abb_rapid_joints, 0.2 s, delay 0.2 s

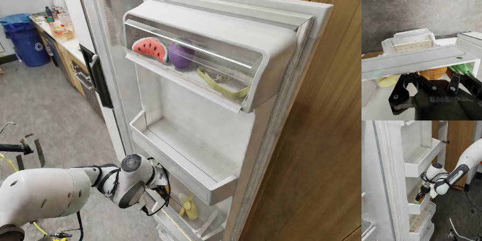R joints -15 30 19 -115 -14 164 16, 687 59 43, 33 9 -94, 5 99 12, 86. Camera 438 -421 915, 47 60 -65, 77 -64 -3
MoveAbsJ [-15.4,30.4,19.1,-115.0,-13.9,164.1,16.2], vmax, fine, tool0;
g_MoveTo 85.8;

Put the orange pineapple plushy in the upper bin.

MoveAbsJ [-15.4,31.6,19.2,-113.9,-14.5,164.7,14.9], vmax, fine, tool0;
g_MoveTo 26.6;
